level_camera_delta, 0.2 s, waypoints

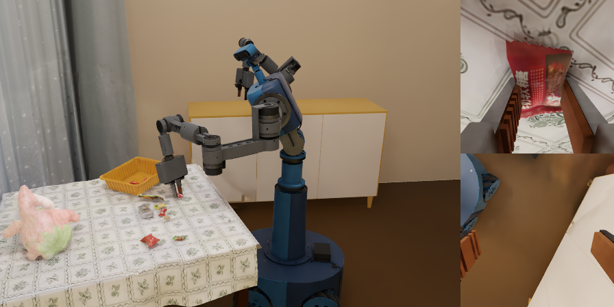R 71 572 2534, -11 99 0, -48 -6 88, 68. L -220 799 1699, 21 97 -15, 59 0 81, 22. Base. Head 35 42. Camera 818, 0 34 94, 100 0 0

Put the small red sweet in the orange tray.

R500500500 L500486501500500500493 E499500
